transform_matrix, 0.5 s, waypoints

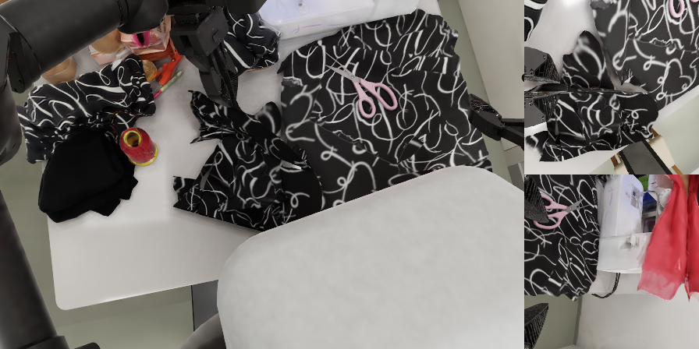R 376 -344 188, 78 21 -59, 26 -96 1, 92. L 415 93 110, -56 -24 -80, -78 49 40, 9. Camera 145 56 824, 17 -1 -98, -8 -100 0
right matrix: 0.564 0.264 0.782 0.376 0.161 -0.965 0.209 -0.344 0.810 0.009 -0.587 0.188; gripper: 0.092
left matrix: -0.294 -0.778 -0.556 0.415 -0.841 0.487 -0.237 0.093 0.455 0.398 -0.797 0.110; gripper: 0.009

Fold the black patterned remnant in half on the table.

left matrix: -0.299 -0.769 -0.565 0.414 -0.851 0.483 -0.207 0.102 0.432 0.419 -0.799 0.093; gripper: 0.000
